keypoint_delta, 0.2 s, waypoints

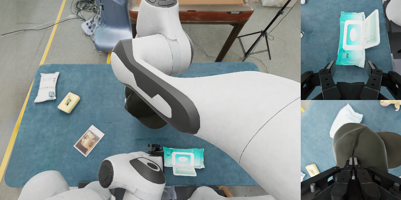R -38 544 323, -17 98 0, 72 13 -68, 1. L 38 745 42, 50 85 15, 0 18 -98, 60. Camera 862, -1 92 40, 100 1 0

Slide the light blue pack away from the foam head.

R500506500503500495496499501 L483507514494506507491496518
